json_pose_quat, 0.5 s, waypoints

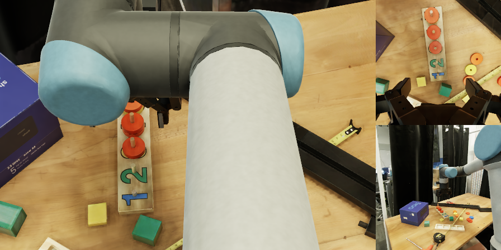R 576 -91 161, 0 0 -100, -38 -92 0, 85. Camera 146 -24 779, 53 -19 -83, -36 -93 -2
{"arm": {"position": [0.576, -0.091, 0.161], "rotation": [0.000, 0.981, -0.194, 0.000], "gripper": 0.085}}

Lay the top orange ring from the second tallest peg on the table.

{"arm": {"position": [0.627, -0.107, 0.102], "rotation": [-0.002, 0.987, -0.160, -0.001]}}
